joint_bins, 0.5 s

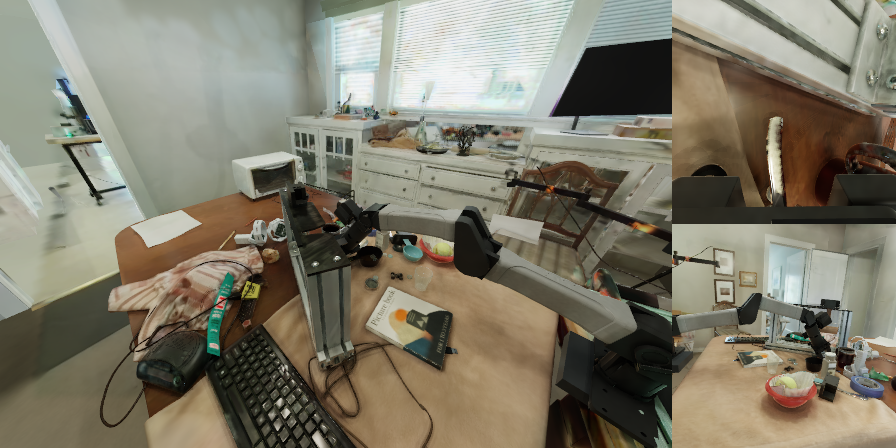R joints 8 170 158 -44 -4 -77, 658 67 19, 54 15 -83, 84 -10 53, 20. Camera 207 509 516, 64 -58 -51, -67 -74 -1

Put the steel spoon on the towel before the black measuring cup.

128 128 128 128 128 128 70
